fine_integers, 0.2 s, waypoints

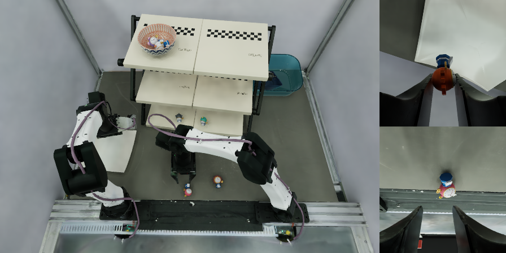R 113 75 73, -16 2 -99, 2 -100 -3, 42. L 307 418 102, 23 6 -97, -95 -21 -24, 29. Camera -145 21 958, 49 3 -87, 2 -100 -3
11309,7501,7348,-31045,-420,2485,4198,30663,41812,10197,-22940,18337,-2104,2865

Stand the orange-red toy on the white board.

11256,6892,7047,-31387,-936,2491,4208,29753,44454,7832,-21223,21259,1011,0
